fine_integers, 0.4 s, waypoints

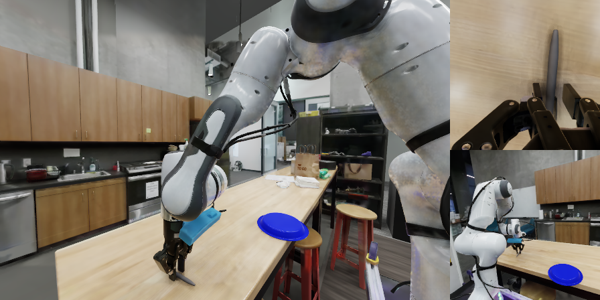R 511 145 16, 0 1 -100, -18 98 1, 31. Camera 151 391 393, 61 -79 -6, -79 -62 2
51125,14486,1599,-2764,31280,108,3098

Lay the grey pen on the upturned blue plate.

50887,14401,1560,-2865,31315,94,3086
